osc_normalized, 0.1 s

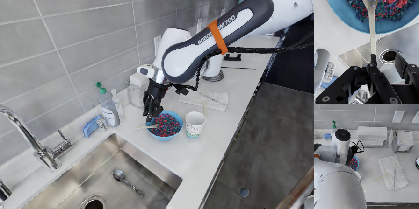R 574 315 149, 6 38 -92, -99 15 0, 36. Camera 156 507 584, 67 -39 -63, -53 -85 -4

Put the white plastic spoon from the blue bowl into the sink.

[0.013, 0.006, -0.024, 0.002, -0.005, 0.013, 0.18]
